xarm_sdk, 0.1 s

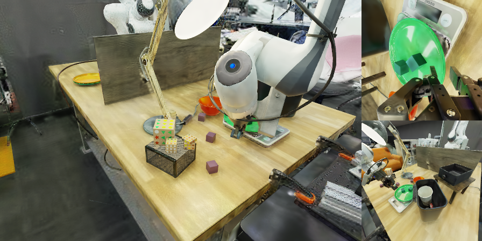R 385 46 57, 27 -62 -74, -29 68 -67, 28. Camera 35 587 423, 68 -54 -49, -61 -79 1
arm.set_servo_cartesian([385.4, 46.4, 56.7, -137.8, 0.4, -157.0])
arm.set_gripper_position(269)

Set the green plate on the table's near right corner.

arm.set_servo_cartesian([392.4, 42.9, 41.6, -138.1, 0.1, -157.4])
arm.set_gripper_position(276)
